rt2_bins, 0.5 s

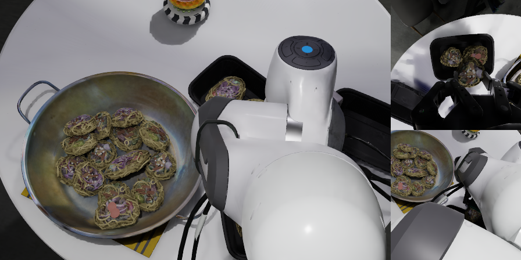R 404 -342 150, -10 4 -99, 49 87 -1, 52. Camera 141 -13 1105, 40 -25 -88, -53 -85 0

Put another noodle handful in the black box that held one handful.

0 111 108 99 128 131 127 218
